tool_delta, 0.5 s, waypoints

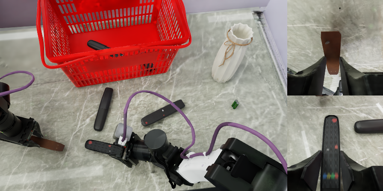R -96 823 219, -92 31 23, 25 2 97, 35. L -347 824 249, 1 100 -2, 25 1 97, 28. Camera 870, 0 90 44, 100 0 0

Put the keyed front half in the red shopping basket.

R609543401479503505465 L548495506498502509495
